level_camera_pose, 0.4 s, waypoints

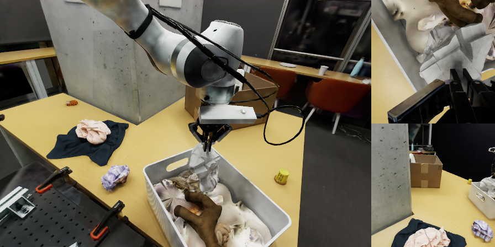R 93 363 449, 0 100 -1, -99 0 -13, 10. Camera 619, 4 53 85, 100 -7 0
R523591362500600499401500487010

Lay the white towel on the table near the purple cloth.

R515568372500600499401500487000
